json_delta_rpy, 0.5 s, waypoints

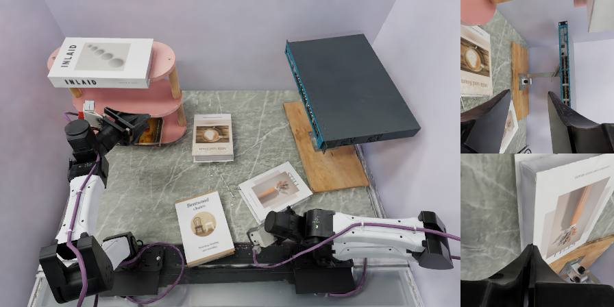R 118 -178 84, 45 27 -85, 75 41 53, 0. L 343 247 302, 87 -47 -13, -1 -28 96, 43. Camera -179 8 966, 52 -2 -85, -2 -100 2

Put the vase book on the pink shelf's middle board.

{"right": {"position": {"x": -5.8, "y": -0.6, "z": -11.3}, "rotation": {"roll": -0.6, "pitch": -0.2, "yaw": -3.3}}, "left": {"position": {"x": 1.4, "y": -64.6, "z": -45.0}, "rotation": {"roll": 9.0, "pitch": 0.5, "yaw": -14.7}, "grip": 0.32}}
